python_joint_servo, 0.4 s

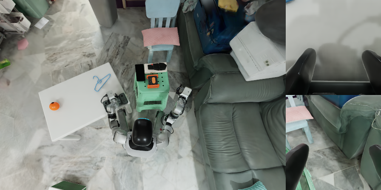R joints -71 -30 -25 -11 -2 90 1, 411 -301 659, 89 -36 -28, -37 -93 1, 78. L joints -37 29 23 -2 -59 66 52, 353 310 458, 64 40 -66, 54 -84 1, 60. Camera 1 0 1549, 34 3 -94, 11 -99 1
right.servo_j([-1.244, -0.516, -0.435, -0.190, -0.038, 1.567, 0.013])
right.gripper.move(0.078)
left.servo_j([-0.642, 0.512, 0.394, -0.034, -1.027, 1.154, 0.904])
left.gripper.move(0.060)

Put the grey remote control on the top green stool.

left.servo_j([-0.543, 0.360, 0.467, -0.276, -1.131, 1.248, 1.127])
